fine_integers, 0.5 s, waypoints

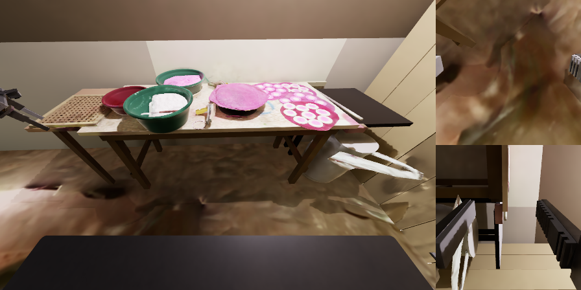R 205 -684 -3, 100 8 0, 0 0 100, 45. L 551 624 243, 26 -22 -94, -65 -76 0, 92. Base. Head 0 45. Camera 143 -1 537, 70 0 -71, 0 -100 0
20469,-68444,-317,11707,12671,12649,4534,55138,62376,24343,27941,-10309,4967,9200,0,0,0,3,7837

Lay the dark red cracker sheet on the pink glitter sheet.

20453,-68452,-322,11720,12671,12644,4538,55124,62370,24339,27939,-10292,4945,9200,2440,40,8,3,7836
